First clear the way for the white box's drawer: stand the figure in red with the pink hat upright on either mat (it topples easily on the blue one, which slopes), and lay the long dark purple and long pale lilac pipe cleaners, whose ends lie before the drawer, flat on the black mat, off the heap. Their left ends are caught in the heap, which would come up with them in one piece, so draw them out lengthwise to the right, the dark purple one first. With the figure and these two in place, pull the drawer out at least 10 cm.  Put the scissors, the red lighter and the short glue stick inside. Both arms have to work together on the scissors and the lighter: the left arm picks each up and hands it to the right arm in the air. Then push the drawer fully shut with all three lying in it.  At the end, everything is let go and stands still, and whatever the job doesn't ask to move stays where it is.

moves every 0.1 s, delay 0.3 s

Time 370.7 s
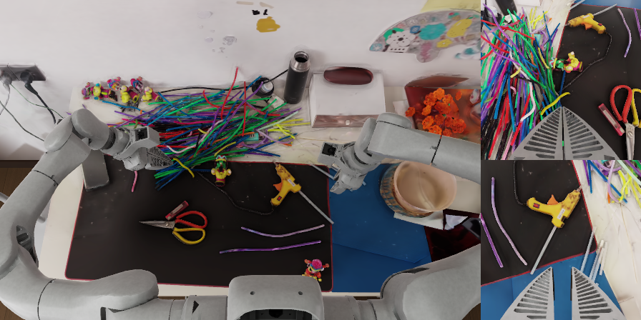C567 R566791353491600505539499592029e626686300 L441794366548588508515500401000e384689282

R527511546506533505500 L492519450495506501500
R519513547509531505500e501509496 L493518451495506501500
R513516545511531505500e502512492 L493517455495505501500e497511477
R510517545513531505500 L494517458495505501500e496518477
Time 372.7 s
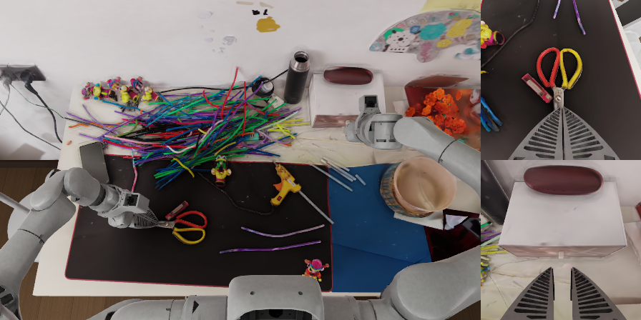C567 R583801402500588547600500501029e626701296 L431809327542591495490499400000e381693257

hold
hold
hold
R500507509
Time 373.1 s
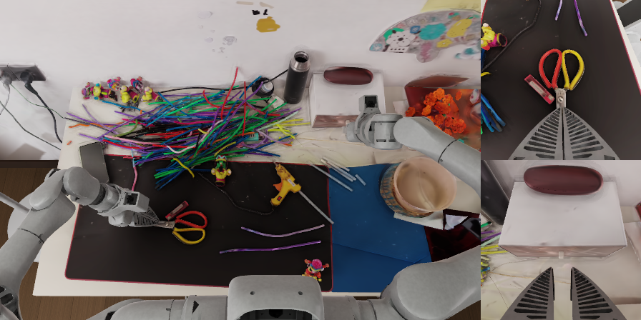C567 R583801402500588547600500501029e625701297 L432809328542591496490500400000e381693257

R500515517
R499518520
R499518519
R499512510
R499506502
R500503499
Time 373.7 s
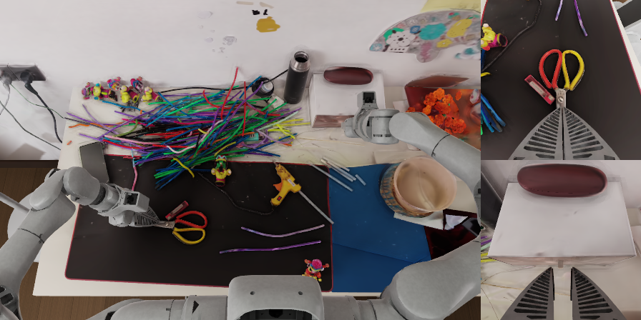C567 R583806409500588547600500500029e622703301 L432809328542591496490500400000e381693257

R501502498
R501502498
R501502498
R501502498
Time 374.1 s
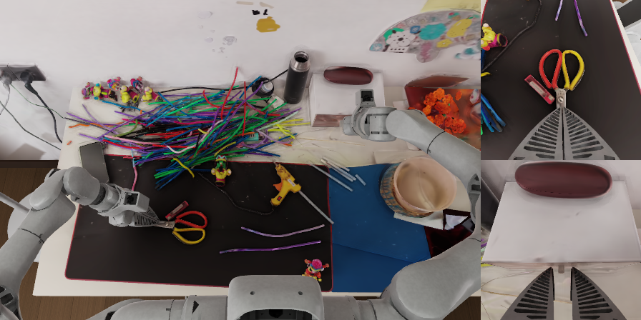C567 R583807411500588547600500500029e621704303 L432809328542591496490500400000e381693257

R501502499
R500501499
hold
hold
R501500500500500500477
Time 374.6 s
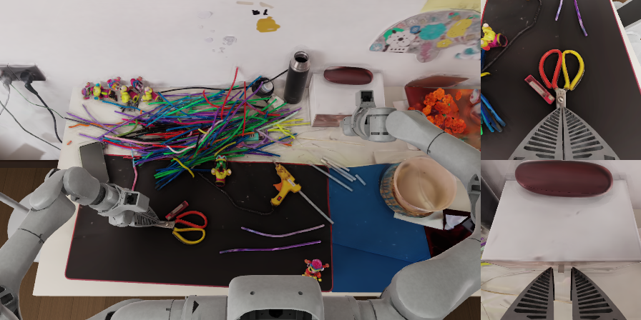C567 R583808411500588547600500501029e621704303 L432809328542591496490500400000e381693257

R501500500500500500477
R500500500500500500491
hold
hold
hold
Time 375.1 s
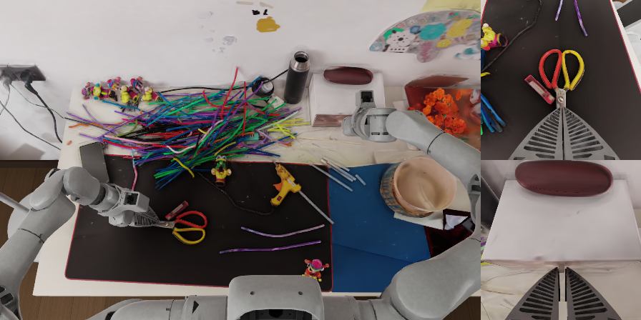C567 R583808411500588547600500501010e621704302 L432809328542591496490500400000e381693257

R500500500500500500504
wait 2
R500500500500500500490
R500500489
R500500479500500500504
R501500472
R501500469
R501500468
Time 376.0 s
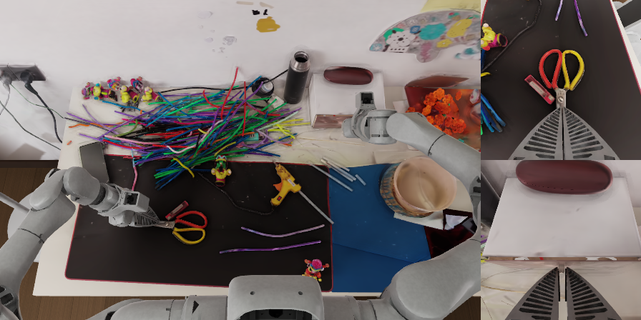C567 R583808408500588547600500501010e622704301 L432809328542591496490500400000e381693257

R501500468500500500490
R501500467
R501500467500500500504
R501500472
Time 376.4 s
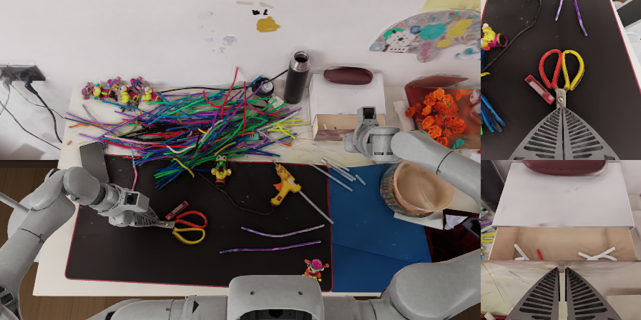C567 R583808396500588547600500501010e628703292 L432809328542591496490500400000e381693257

R502500477
R501500487
R501500495501501500490
hold
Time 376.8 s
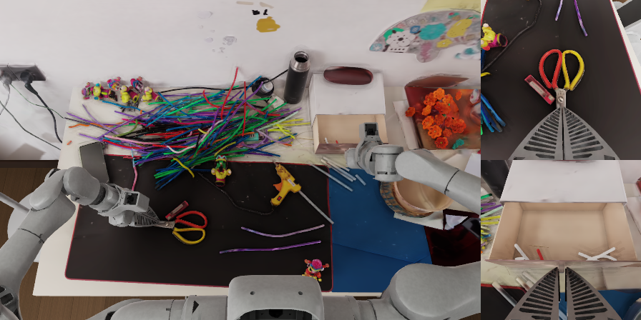C567 R583808384500588547600500501010e631702283 L432809328542591496490500400000e381693257

R501500500500500500504
hold
hold
hold
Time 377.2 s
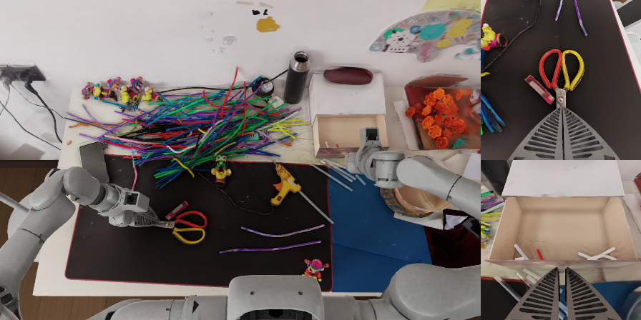C567 R583808382500588547600500501010e632702281 L432809328542591496490500400000e381693257

R501500501500500500490
R501499501500500500514
R501499501500500500508
R501499501500500500507
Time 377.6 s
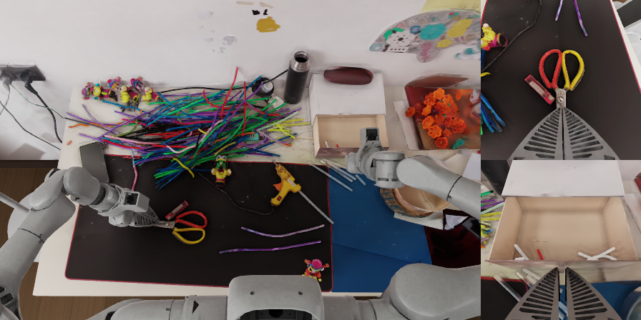C567 R583808382499588547600500501010e632702281 L432809328542591496490500400000e381693257

hold
hold
hold
R500495490499499500500
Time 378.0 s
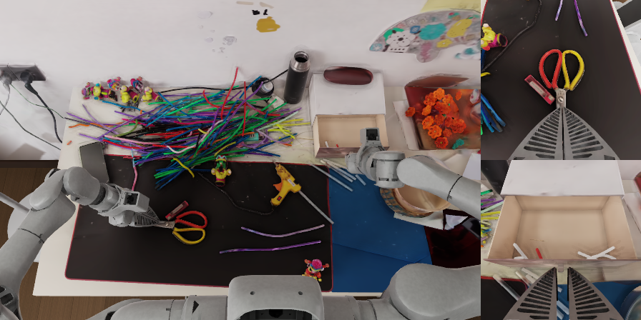C567 R583808382500588547600500501017e633701280 L432809328542591496490500400000e381693257

R500490479498498500500
R503492476493492497500
R507496480488486495500
R509498485483479493500
R508499486480476491500
R508499487479475491500
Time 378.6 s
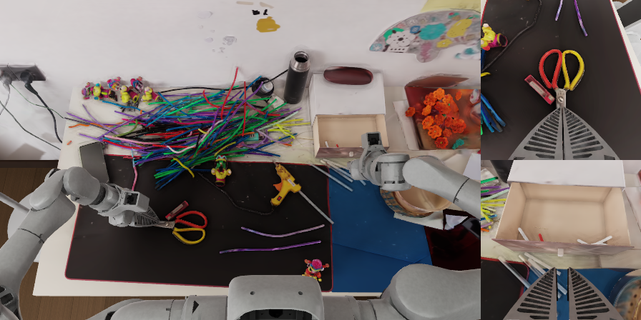C567 R584807373498592540600498509017e633699280 L432809328542590496490500400000e381693257

R508499488479474491500
R507500489482478492500
R503499492486482494500
R500505498492489496500
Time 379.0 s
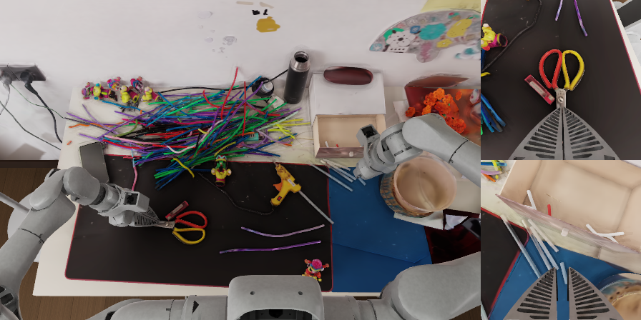C567 R589808366500599512591495542017e627697295 L432809328542590496490500400000e381693257

R499512501496495498500e488493515
R500510501e495492508
R498499509
R498498506
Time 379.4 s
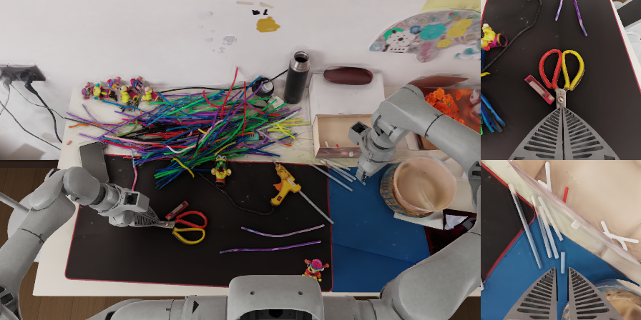C567 R591809362507600495580498560017e618696308 L432809328542590496490500400000e381693257

hold
hold
R500503501
R501505501
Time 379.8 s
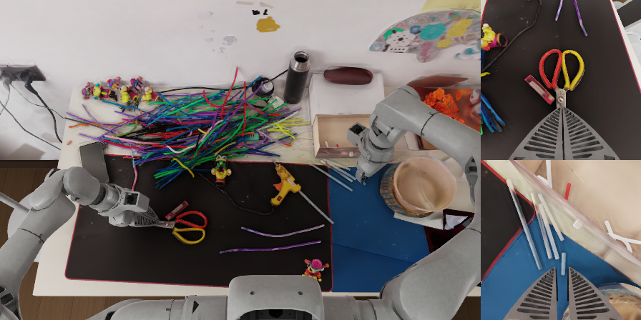C567 R591810363507600495579498561017e617695310 L432809328542590496490500400000e381693257

R501506501
R500507499500501500500e498491504
R500508499e498488505
R499500508
R498501507
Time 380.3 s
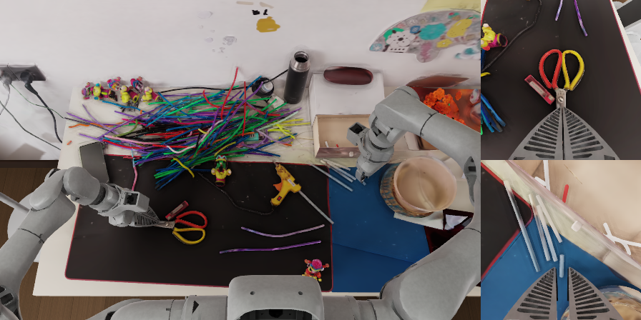C567 R591812363507600495579498561017e617695310 L432809328542590496490500400000e381693257

R499505501
R500506500500501500500
R500506498e497492505
R499505498e497489505
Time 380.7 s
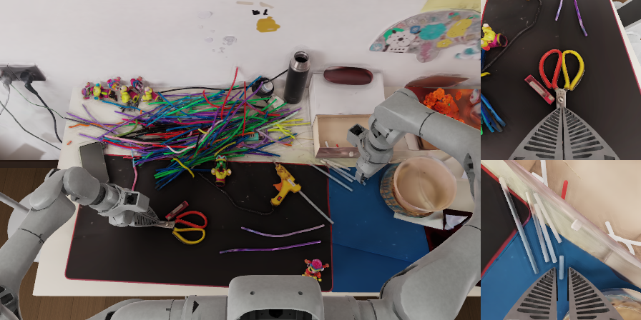C567 R591813364507600496580497560017e617692311 L432809328542590496490500400000e381693257

R497499506
R497500504
R498502500
R498502499
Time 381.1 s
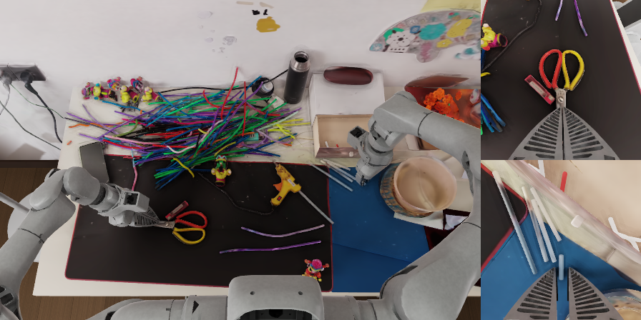C567 R592815364507600495580497560017e616690312 L432809328542590496490500400000e381693257

R499502498e497494503
R499502497e498494503
R500500500
R500500500
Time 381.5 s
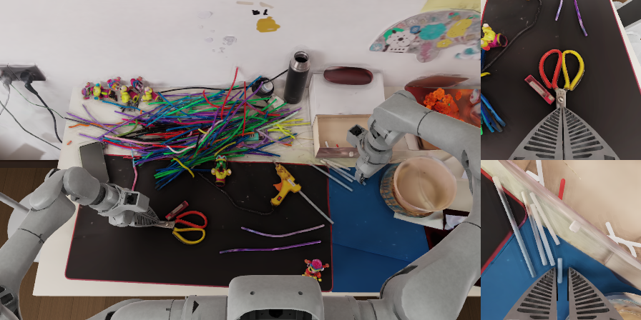C567 R592815365507600496580497560017e616689312 L432809328542590496490500400000e381693257

hold
hold
hold
hold
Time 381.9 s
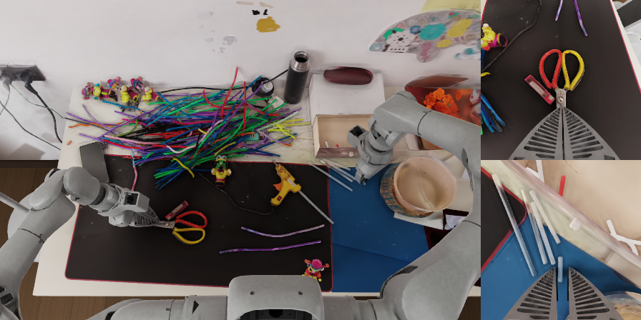C567 R592816364507600495580497559017e616688312 L432809328542590496490500400000e381693257

hold
R500501500
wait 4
R500502500500500499490
R500502500500500499490
R499502498
R499501498
hold
hold
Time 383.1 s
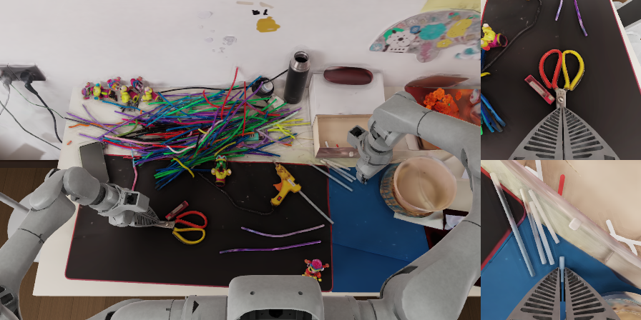C567 R592816364508600496580496560005e616688312 L432809328542590496490500400000e381693257

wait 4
R500501499500500500494
R500501499500500500494
R500501499499500500495
hold
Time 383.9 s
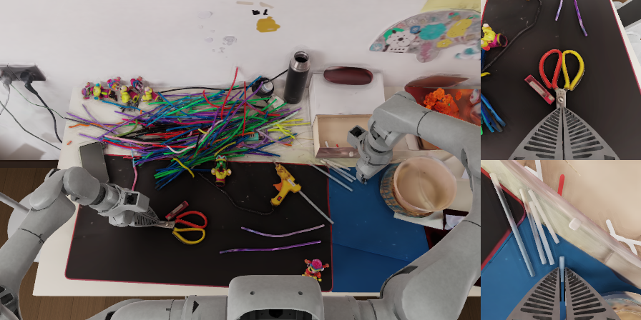C567 R592816364508600496580496560005e616688313 L432809328542590496490500400000e381693257

hold
hold
hold
hold
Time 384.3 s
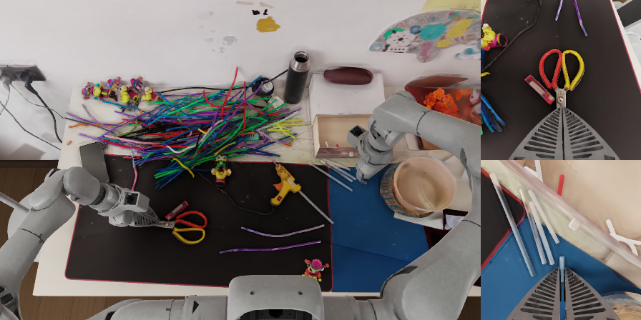C567 R592816364508600495580497559005e615688313 L432809328542590496490500400000e381693257

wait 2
R500489499 L500500500500500500531
R500476499 L500500500500500500531
R500457500 L500500500500500500522
R500445503
R494449514502499501495
R487459523502498501495e490471509
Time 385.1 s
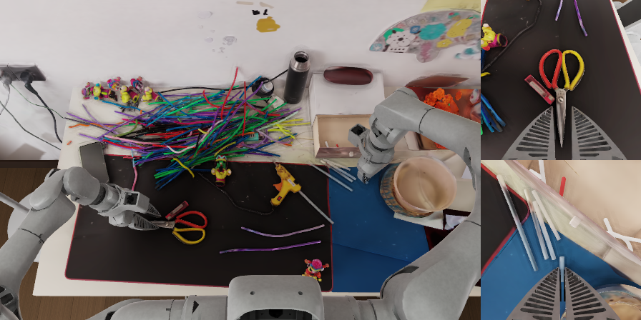C567 R592811363508600494580497560005e616685312 L432809328542590496490500400029e381693257

R478476538502495501495e473478524 Le500505496
R469487553502493502495 Le500505496
R465494559502491502495
R463499556501491502495
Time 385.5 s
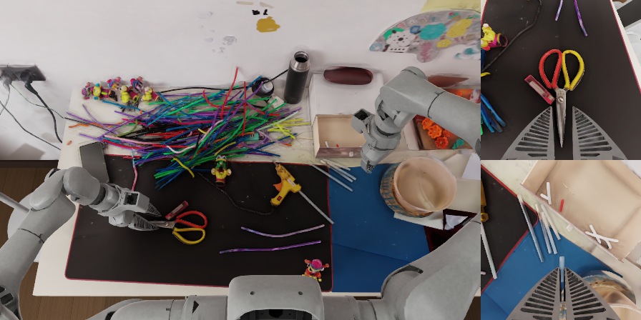C567 R589795368507600494579498561005e614677314 L432809328542591496490500400030e381693257

R466505548501492502495
R473513538501494501495
R485526521500496500495
R492536509
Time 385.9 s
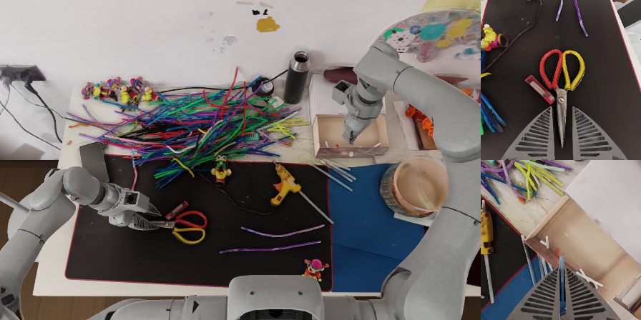C567 R577792390503600497572500569005e598677325 L432809328542590496490500400030e380694256

R498541500
R499542498
R500535499
R500529499
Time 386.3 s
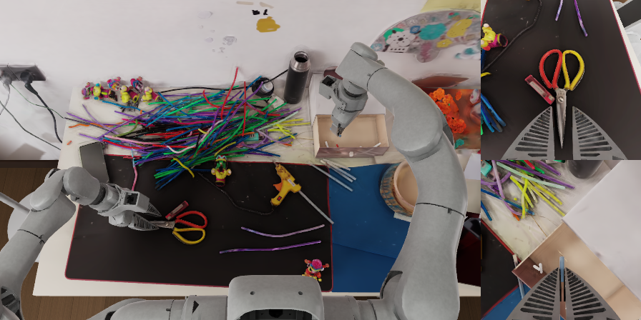C567 R571802398502600498569500572005e586686330 L432809328542590496490500400030e380694256

R499516499
R499507499
hold
hold
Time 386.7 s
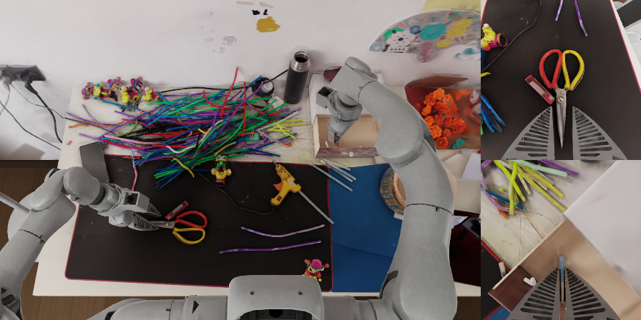C567 R571814398503600498569500572005e583695330 L432809328542590496490500400030e380694256

hold
hold
R500500500500500500540 L500502500
R500500500500500500540 L500504500
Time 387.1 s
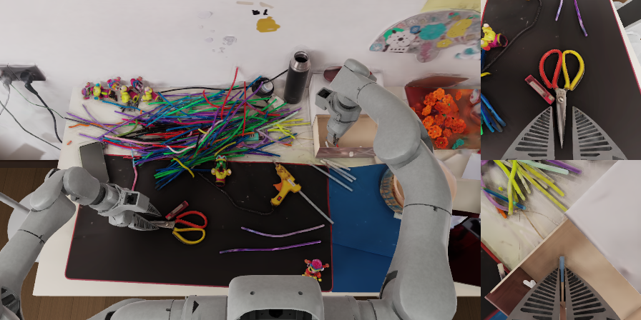C567 R571815398503600497569500572005e582696330 L432809328542590496490500400030e380694256

R500500500500500500532 L499505502
R500500500500500500509 L499502504
L499502504
L499503503
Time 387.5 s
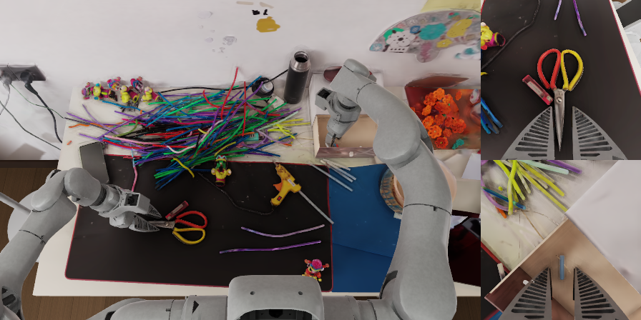C567 R571815398503600497569500572041e582696330 L432810327543590495490499400030e381695257

L498504503
L498502504
L499502504e500505498
L499504504e500506498
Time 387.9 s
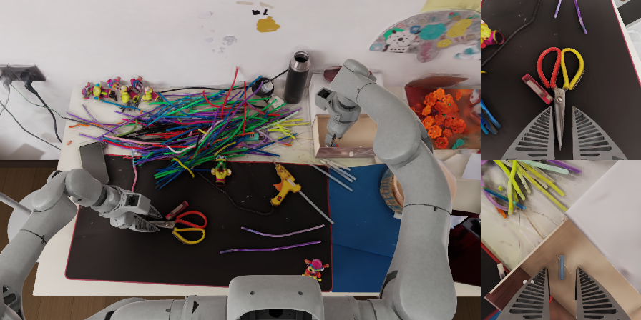C567 R571815398503600497569500572046e582696330 L432812328543590495490499400030e381695257

L500504503
L499502503
L500502503
L500503502
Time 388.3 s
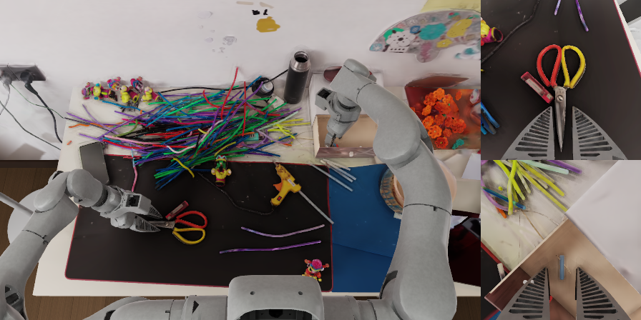C567 R571815398503600497569500572046e582696330 L432813328542590495490499400030e381697258

L499502503
L499502502
L500503502
L500503502
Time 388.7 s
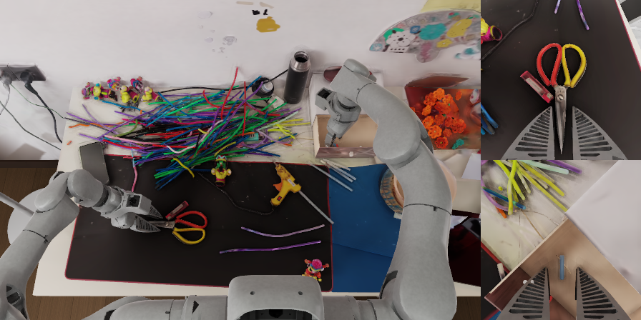C567 R571815398503600497569500572046e582696330 L432814328542591495490499400030e381697258

L500500500
hold
hold
hold
